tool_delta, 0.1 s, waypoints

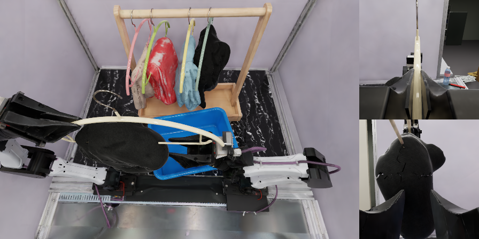R -22 518 212, -71 -70 5, 7 0 100, 39. L -225 347 197, 91 -41 -5, -5 0 -100, 11. Camera 972, -1 87 50, 100 1 0

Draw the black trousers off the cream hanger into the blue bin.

R501498512501504501500 L501500500500500500489
